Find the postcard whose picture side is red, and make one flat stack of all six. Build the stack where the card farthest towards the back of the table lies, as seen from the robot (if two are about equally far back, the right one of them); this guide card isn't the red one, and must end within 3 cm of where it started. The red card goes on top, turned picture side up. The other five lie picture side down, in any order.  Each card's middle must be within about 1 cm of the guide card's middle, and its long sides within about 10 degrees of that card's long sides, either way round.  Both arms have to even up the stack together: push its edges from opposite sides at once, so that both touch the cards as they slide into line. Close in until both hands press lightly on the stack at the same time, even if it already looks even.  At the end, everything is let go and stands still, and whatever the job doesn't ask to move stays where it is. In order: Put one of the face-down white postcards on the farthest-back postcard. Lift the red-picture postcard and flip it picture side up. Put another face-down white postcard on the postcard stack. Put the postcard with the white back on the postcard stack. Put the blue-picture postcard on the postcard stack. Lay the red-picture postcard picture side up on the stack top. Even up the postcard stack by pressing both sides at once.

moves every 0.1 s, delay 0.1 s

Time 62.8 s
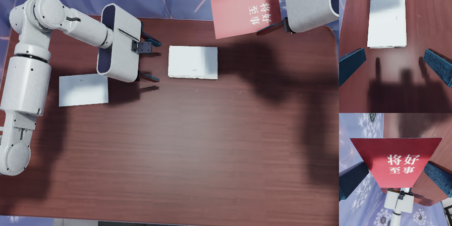C577 R548637337466592518514524404090e585606272 L489684326552585505495509401093e427628259

L452498484498495528500
L453499484498495527500
L453501484498494527500
L453502485499494528500e500489505
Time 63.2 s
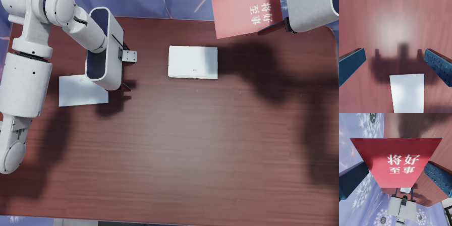C577 R548637337466592518514524404090e586606272 L469684319514599504500504400093e426626260

L455505486499495526500e500492503
L457506487500495524500
L467509489500496519500
L476511491500497515500
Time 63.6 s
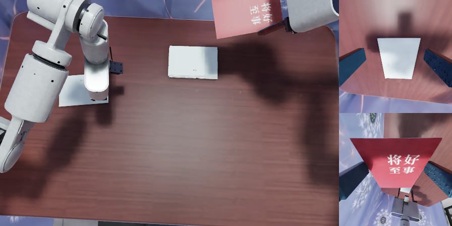C577 R548637337466592518514524404090e586606272 L450686313477597503506505400093e427624260

L486511495500498509500
L494509498500500504500
L497505499
hold
